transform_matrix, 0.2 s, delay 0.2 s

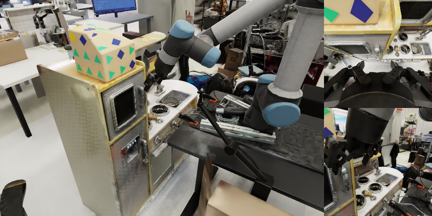R 422 283 447, 47 2 -88, 2 -100 0, 85. Camera -86 940 869, 48 -69 -54, -82 -57 0
matrix: 0.881 0.023 0.472 0.422 0.019 -1.000 0.015 0.283 0.472 -0.005 -0.882 0.447; gripper: 0.085

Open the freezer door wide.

matrix: 0.884 0.027 0.467 0.420 0.022 -1.000 0.016 0.284 0.468 -0.004 -0.884 0.445
